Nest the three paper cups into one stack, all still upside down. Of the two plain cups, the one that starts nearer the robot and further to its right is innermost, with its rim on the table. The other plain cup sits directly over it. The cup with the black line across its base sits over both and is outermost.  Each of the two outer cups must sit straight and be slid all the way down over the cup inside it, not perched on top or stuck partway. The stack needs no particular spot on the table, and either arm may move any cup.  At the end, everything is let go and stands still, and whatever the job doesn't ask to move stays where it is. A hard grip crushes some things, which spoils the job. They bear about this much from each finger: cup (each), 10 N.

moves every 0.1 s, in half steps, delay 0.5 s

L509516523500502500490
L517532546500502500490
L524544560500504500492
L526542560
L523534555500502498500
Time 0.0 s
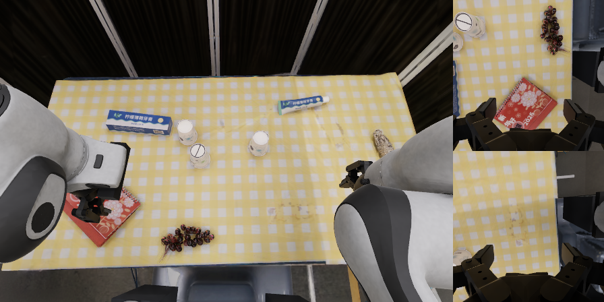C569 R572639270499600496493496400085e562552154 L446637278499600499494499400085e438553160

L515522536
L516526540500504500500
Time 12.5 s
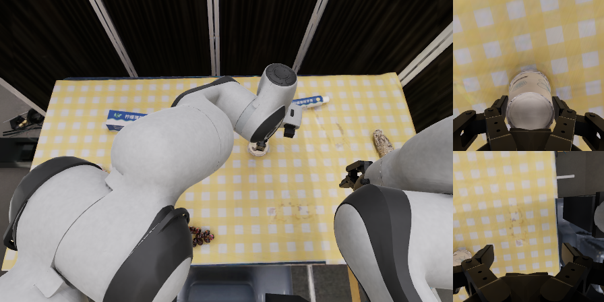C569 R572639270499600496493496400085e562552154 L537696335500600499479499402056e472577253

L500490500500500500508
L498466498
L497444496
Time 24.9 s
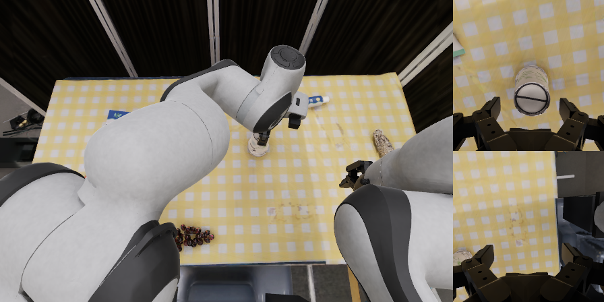C569 R572639270499600496493496400085e562552154 L537680336499600501479500402075e469570248

hold
hold
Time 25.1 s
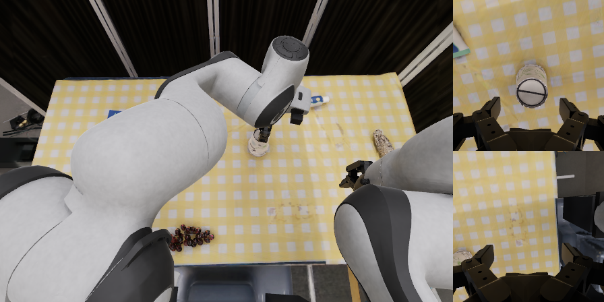C569 R572639270499600496493496400085e562552154 L536676336499600501479500402075e469569247

hold
hold
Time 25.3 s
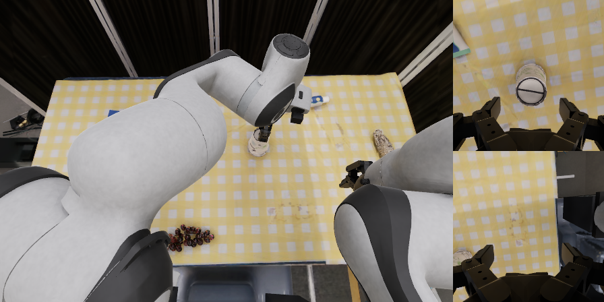C569 R572639270499600496493496400085e562552154 L536675336499600500479500402075e468569247

hold
hold
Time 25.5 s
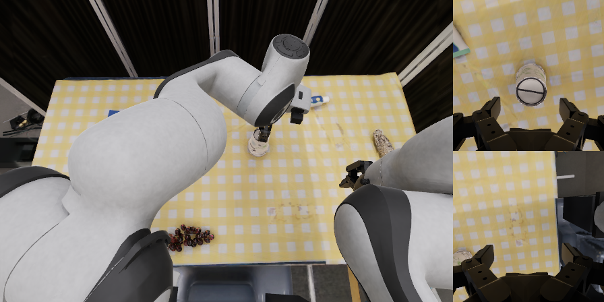C569 R572639270499600496493496400085e562552154 L536675336499600500479500402075e468569247

hold
hold
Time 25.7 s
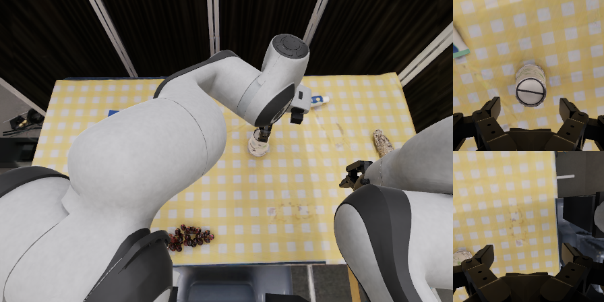C569 R572639270499600496493496400085e562552154 L536675336499600500479500402075e468569247

hold
hold
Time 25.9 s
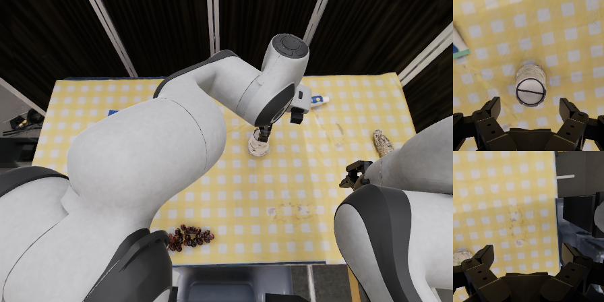C569 R572639270499600496493496400085e562552154 L536675336500600500479500402075e468569247

hold
hold
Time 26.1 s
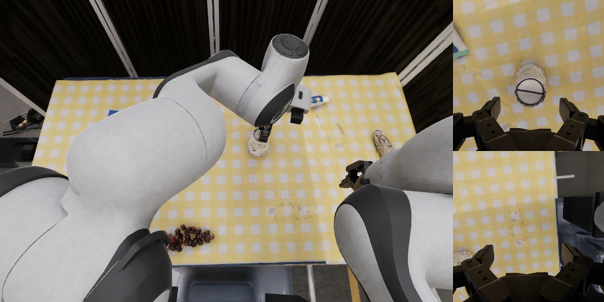C569 R572639270499600496493496400085e562552154 L536675335500600500479500402075e468568247

hold
hold
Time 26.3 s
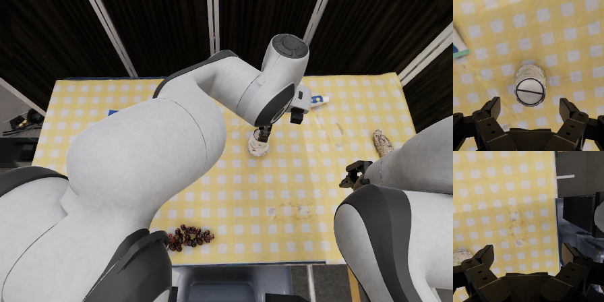C569 R572639270499600496493496400085e562552154 L536675335500600500479500402075e468568247

done
